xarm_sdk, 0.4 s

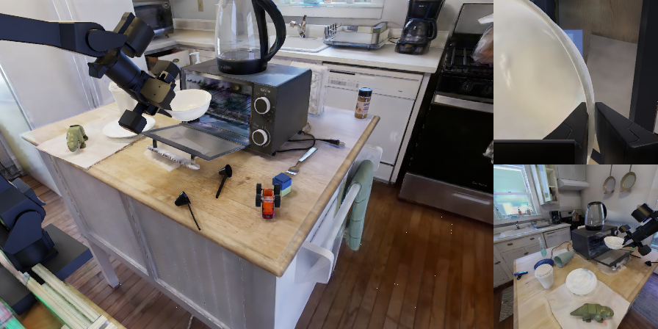R 377 -31 153, 60 -6 -80, -79 7 -60, 3. Camera -83 -542 419, 71 44 -55, 51 -86 -2
arm.set_servo_cartesian([377.3, -30.7, 152.6, -142.8, -0.2, -95.3])
arm.set_gripper_position(28)

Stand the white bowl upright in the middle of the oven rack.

arm.set_servo_cartesian([397.7, -32.5, 146.9, -142.9, -0.4, -95.4])
arm.set_gripper_position(0)
